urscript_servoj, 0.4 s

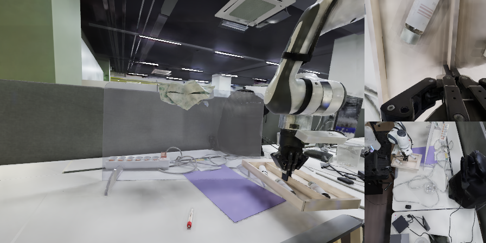R joints -32 12 1 -151 3 162 -19, 362 -218 96, -1 2 -100, 26 97 1, 5. Camera 53 327 330, 91 -40 -12, -39 -92 5
servoj([-0.5628, 0.2023, 0.0252, -2.6375, 0.0554, 2.8284, -0.3401])
rq_move(241)

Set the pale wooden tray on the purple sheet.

servoj([-0.4384, 0.1679, 0.0482, -2.6922, 0.0069, 2.8601, -0.1555])
rq_move(255)
